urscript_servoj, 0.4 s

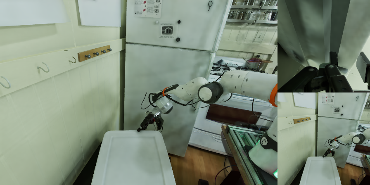R joints -43 97 10 -43 60 101 -64, 636 -194 -304, 44 84 -31, -7 37 92, 30. Camera 484 542 395, 20 -87 -45, -96 -26 6
servoj([-0.7448, 1.6988, 0.1831, -0.7571, 1.0433, 1.7646, -1.1139])
rq_move(168)

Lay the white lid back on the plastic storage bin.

servoj([-0.7431, 1.6925, 0.1739, -0.7520, 1.0488, 1.7706, -1.1299])
rq_move(125)
